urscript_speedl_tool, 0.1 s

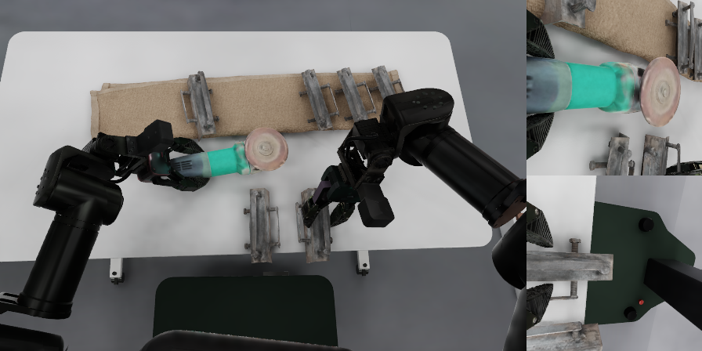R 161 829 157, -24 88 -42, -96 -29 -5, 44. L -98 836 292, 70 69 16, 22 0 -98, 59. Camera 858, 4 95 31, 100 -4 0

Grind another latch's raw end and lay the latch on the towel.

speedl(in_tool([0.002, 0.002, 0.012, 0.00, 0.00, 0.00]), a=5) # right
rq_move(146) # right
speedl(in_tool([0.000, 0.000, 0.000, 0.00, 0.00, 0.00]), a=5) # left
rq_move(207) # left
